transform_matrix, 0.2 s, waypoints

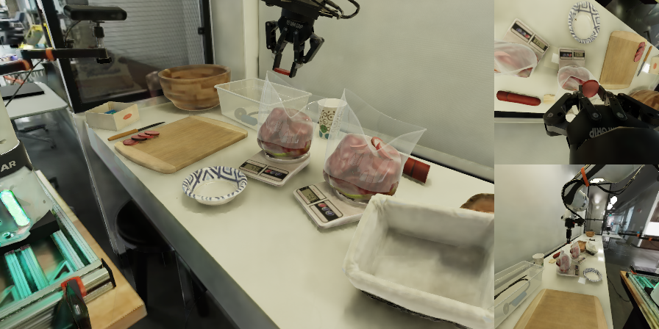R 586 -161 261, -4 26 -97, -22 94 26, 43. Camera 1 -667 416, 59 66 -47, 73 -68 -3
matrix: -0.975 -0.217 -0.038 0.586 -0.219 0.941 0.259 -0.161 -0.021 0.261 -0.965 0.261; gripper: 0.043

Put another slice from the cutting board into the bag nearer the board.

matrix: -0.971 -0.230 -0.069 0.626 -0.240 0.935 0.260 -0.175 0.005 0.269 -0.963 0.222; gripper: 0.003
